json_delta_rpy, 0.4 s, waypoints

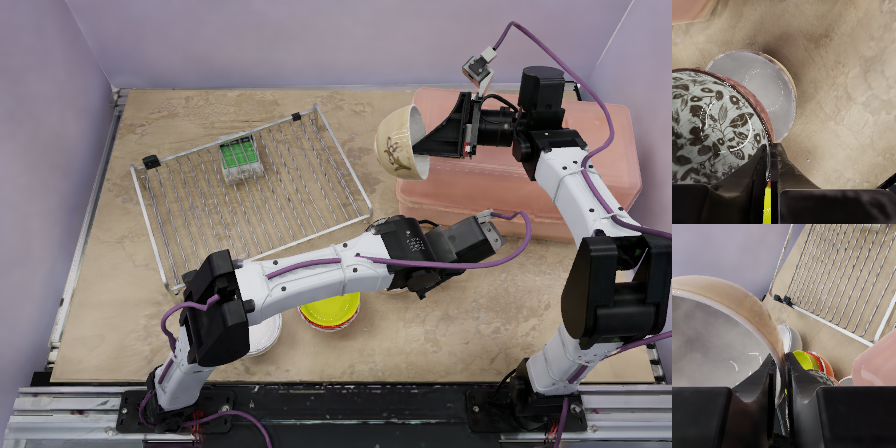R 375 -120 275, 22 96 -15, 49 -25 -84, 6. L 208 -115 148, 46 -24 -85, -81 -51 -29, 4. Camera -148 5 966, 48 2 -88, 0 -100 -2

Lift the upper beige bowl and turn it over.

{"right": {"position": {"x": -4.6, "y": -2.8, "z": 17.2}, "rotation": {"roll": 2.0, "pitch": -1.7, "yaw": 1.5}, "grip": 0.00}, "left": {"position": {"x": 4.3, "y": 0.5, "z": -1.5}, "rotation": {"roll": -0.6, "pitch": 0.0, "yaw": 0.1}, "grip": 0.00}}
